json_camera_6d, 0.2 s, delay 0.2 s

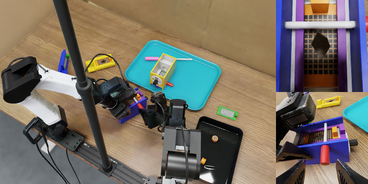R 27 70 1112, -62 -31 72, 78 -27 56, 40. L -61 66 1175, 43 27 86, 54 69 -48, 70. Camera 1067, -1 -56 -83
{"right": {"position": [0.027, 0.070, 1.112], "rotation": [-0.023, -0.910, -0.415, 0.782, -0.274, 0.560], "gripper": 0.040}, "left": {"position": [-0.061, 0.066, 1.175], "rotation": [0.723, -0.675, -0.149, 0.544, 0.688, -0.480], "gripper": 0.070}}

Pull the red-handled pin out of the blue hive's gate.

{"right": {"position": [0.019, 0.069, 1.133], "rotation": [0.002, -0.926, -0.377, 0.800, -0.224, 0.556], "gripper": 0.038}, "left": {"position": [-0.062, 0.065, 1.175], "rotation": [0.723, -0.675, -0.149, 0.544, 0.688, -0.480], "gripper": 0.030}}
